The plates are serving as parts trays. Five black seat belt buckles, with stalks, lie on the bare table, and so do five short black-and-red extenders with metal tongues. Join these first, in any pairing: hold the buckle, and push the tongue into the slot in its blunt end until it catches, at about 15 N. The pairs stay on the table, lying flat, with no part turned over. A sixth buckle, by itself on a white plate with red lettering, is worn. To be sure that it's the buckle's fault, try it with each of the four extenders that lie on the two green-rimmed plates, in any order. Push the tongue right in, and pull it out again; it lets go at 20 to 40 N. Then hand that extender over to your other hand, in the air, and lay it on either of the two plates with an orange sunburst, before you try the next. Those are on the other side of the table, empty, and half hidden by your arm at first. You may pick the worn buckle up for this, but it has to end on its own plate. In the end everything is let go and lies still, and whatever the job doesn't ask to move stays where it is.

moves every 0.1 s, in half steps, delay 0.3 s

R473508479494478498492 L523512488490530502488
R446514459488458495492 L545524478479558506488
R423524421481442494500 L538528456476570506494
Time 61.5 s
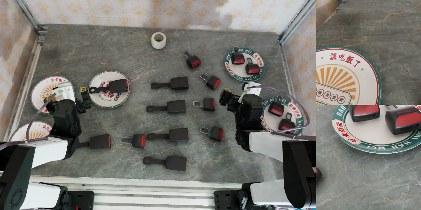C567 R584691351520548585597504475094 L419686348467534588594509532094

R411522398478432495500 L527516444479570506500
R402514387484428494500 L519514435483566504500
R397510381487426494500 L521514432483568504500
R389498393492424494500 L526512433483568504500
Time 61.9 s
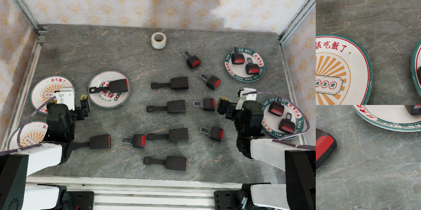C567 R579694343507554584600501491087 L421690344484542589599512512083

R386488408497424495500 L530506434486570504500
R376486423497422495500 L530502434489568504500
R372492428495422493500 L527500434490566505500
R369494428495420493500 L529496441492562503500
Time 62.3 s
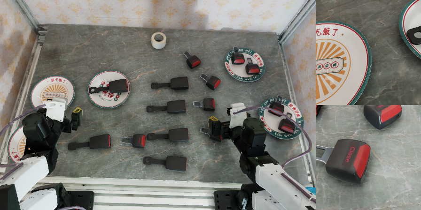C567 R564692328480555581597499525087 L418691334505548587598514487083

R370484434500422494500 L531488448493562502500
R363466441505420497500 L533480455495560503500
R357456449508418499500 L532478453496556502500
R357468452503418497500 L536484452493556502500
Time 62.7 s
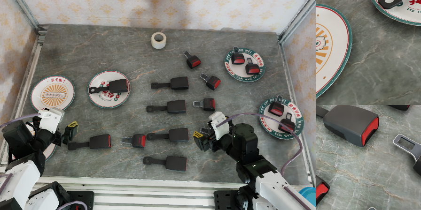C567 R545692316452558566580497560087 L417693325524555580592514463083

R360484454495418493500 L537490447492554501500
R361484469494424495500 L538492446489554501500
R361476481497430497500 L537490445489554501500
R371468500502444504500 L540488444487556500500
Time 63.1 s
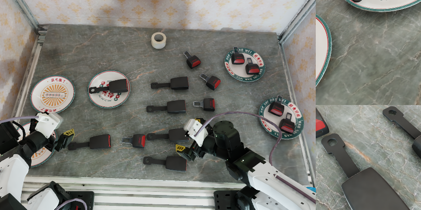C567 R524691308432561540548497587087 L418692319538560570581516443083

R380470511505456507500 L542488441484558497500
R419494499499470504500 L550486445481560497500
R450518484494478500500 L553488448479560497500
R476514479494486500500 L563490454479560500500
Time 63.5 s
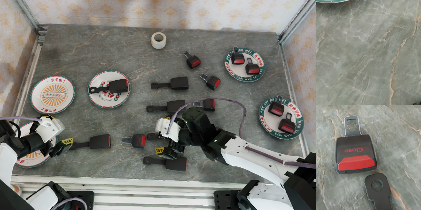C567 R503690307426565516519498598087 L420693314550567555563515424083

R482500487497490503500 L570492457479558500500
R482486493500490506500 L571498466481548497500
R484484494500492506500 L563502475484538497500
R484484494500492506500 L553506472484528494500
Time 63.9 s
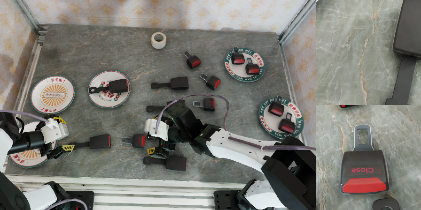C567 R497694307426567508511501599087 L426693310561572534538511408083

R484484494500492506500 L546506468484522494500
R484484497500492506500 L531502473487512494500
R488488498502494504500 L521498478487506494500
R496496499 L514498480490502494500
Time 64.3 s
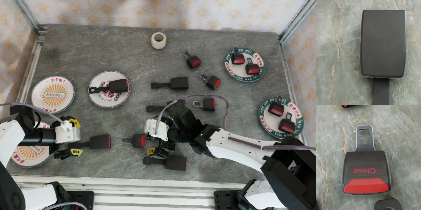C567 R496694306426567507510501599087 L436695307566574517518506402083

L513498479490502494500
L513496479490502494500
L513496479490502494500
L511496481490502494500
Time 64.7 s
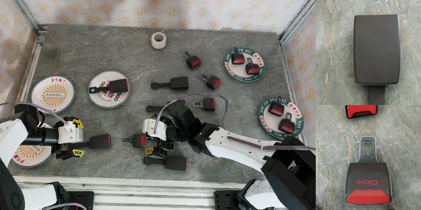C567 R494692306424565505507500600087 L437695306566574514515506401083

L511498481490502494500
L509498487491502495500
L508496491495502496500
L504496495
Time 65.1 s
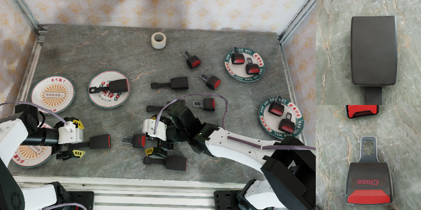C567 R494692306424565505507500600087 L438695305567574512514504401083

L502496501
L500496503
L499498504
L499498504
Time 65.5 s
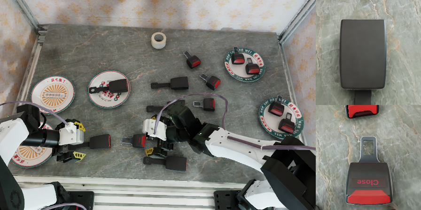C567 R494692306424565505507500600087 L439695303568573509513500401083

L499498504
L499498504
L499498504
L499498504
